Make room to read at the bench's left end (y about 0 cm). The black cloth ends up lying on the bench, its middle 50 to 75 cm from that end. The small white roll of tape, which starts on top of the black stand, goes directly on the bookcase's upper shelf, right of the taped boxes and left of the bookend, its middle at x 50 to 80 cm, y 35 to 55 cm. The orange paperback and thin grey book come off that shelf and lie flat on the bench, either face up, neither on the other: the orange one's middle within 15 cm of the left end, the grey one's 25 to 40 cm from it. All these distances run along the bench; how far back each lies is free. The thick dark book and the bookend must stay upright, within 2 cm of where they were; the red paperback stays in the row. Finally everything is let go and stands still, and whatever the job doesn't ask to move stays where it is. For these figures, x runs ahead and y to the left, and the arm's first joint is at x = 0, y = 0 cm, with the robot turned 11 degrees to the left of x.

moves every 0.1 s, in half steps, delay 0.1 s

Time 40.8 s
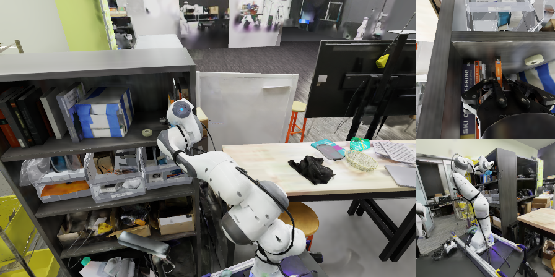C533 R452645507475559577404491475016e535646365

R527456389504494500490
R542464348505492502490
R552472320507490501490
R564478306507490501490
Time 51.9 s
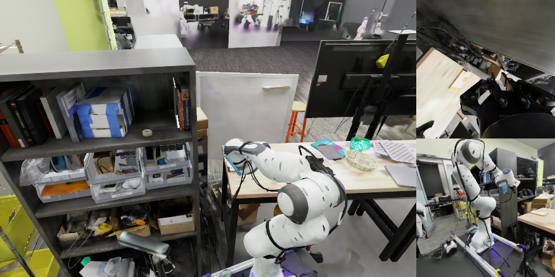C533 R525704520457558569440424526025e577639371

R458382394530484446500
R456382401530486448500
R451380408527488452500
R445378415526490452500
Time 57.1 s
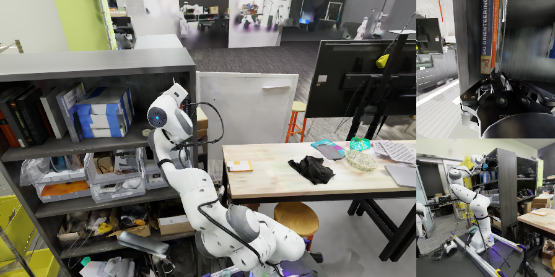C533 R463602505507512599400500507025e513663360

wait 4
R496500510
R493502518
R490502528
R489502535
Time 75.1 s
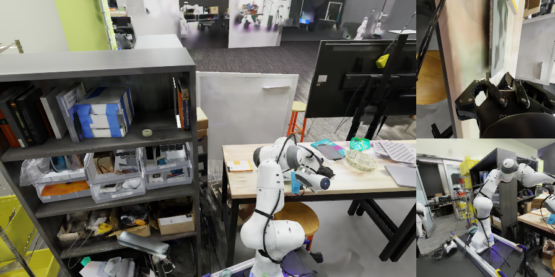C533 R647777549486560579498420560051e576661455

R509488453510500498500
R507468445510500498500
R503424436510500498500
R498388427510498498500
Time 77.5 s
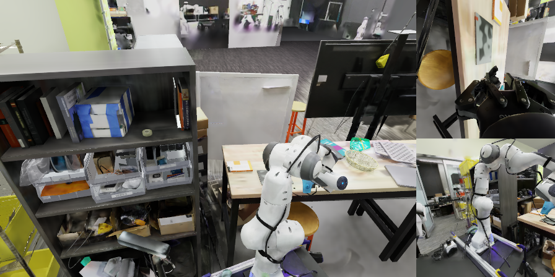C533 R649747524487557581497418557051e577639422

hold
hold
hold
hold
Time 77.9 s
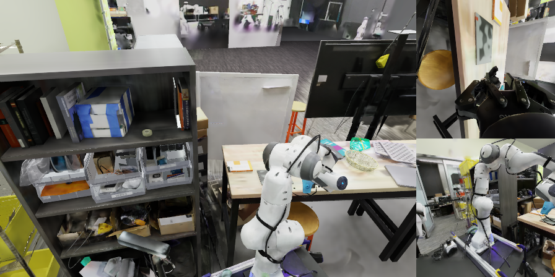C533 R649747524487557581497418557051e577639422

hold
hold
hold
hold
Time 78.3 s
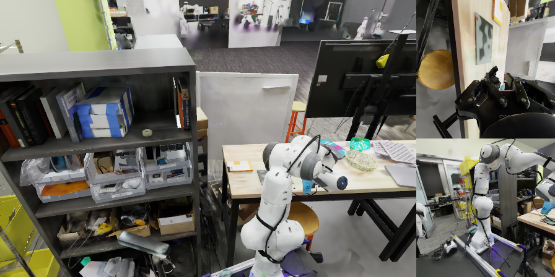C533 R649747524487557581497418557051e577639422

hold
hold
hold
hold
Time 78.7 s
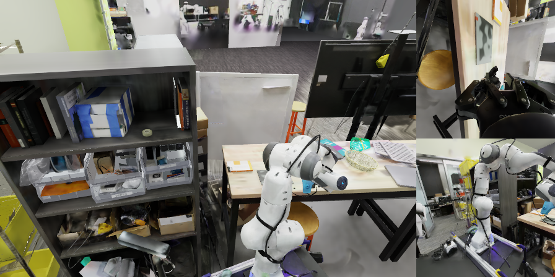C533 R649747524487557581497418557051e577639422

done
